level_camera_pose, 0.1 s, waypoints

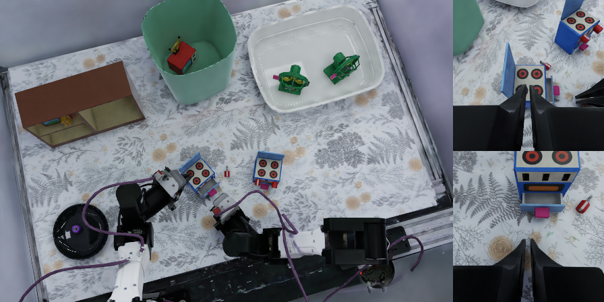R -23 1355 153, -60 45 66, 74 1 67, 6. L -102 1257 227, 71 28 64, 67 2 -75, 4. Camera 1387, 0 97 23, 100 0 0
R494839288440545566574501567006 L474814307571528564567502425004

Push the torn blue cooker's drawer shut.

R494839288440545566574501567005 L475822308571528564566502425003
